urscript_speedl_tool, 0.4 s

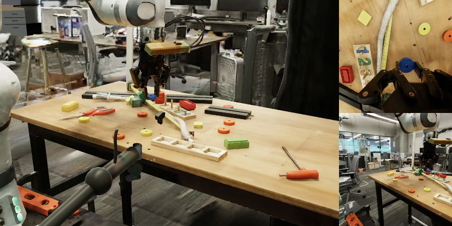R -58 338 1257, 1 100 0, -84 1 -54, 35. Camera 437, 0 30 95, 100 0 0

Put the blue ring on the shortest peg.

speedl(in_tool([0.014, -0.113, 0.000, -0.01, 0.00, 0.00]), a=5)
rq_move(217)
